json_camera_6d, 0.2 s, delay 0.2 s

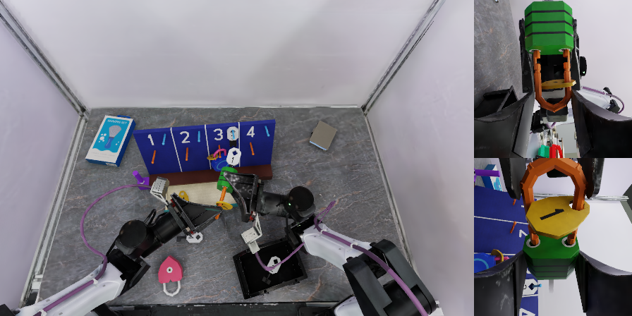R -25 62 697, -98 -19 -1, 8 -36 -93, 58. L -53 129 665, 80 -55 26, 6 -35 -93, 46. Camera 877, 1 -47 -88
{"right": {"position": [-0.025, 0.062, 0.697], "rotation": [-0.167, 0.913, -0.372, 0.082, -0.363, -0.928], "gripper": 0.058}, "left": {"position": [-0.053, 0.129, 0.665], "rotation": [-0.603, -0.760, 0.243, 0.065, -0.350, -0.934], "gripper": 0.046}}

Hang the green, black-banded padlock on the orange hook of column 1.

{"right": {"position": [-0.025, 0.062, 0.697], "rotation": [-0.167, 0.913, -0.372, 0.082, -0.363, -0.928], "gripper": 0.017}, "left": {"position": [-0.053, 0.128, 0.668], "rotation": [-0.608, -0.756, 0.242, 0.069, -0.355, -0.932], "gripper": 0.000}}
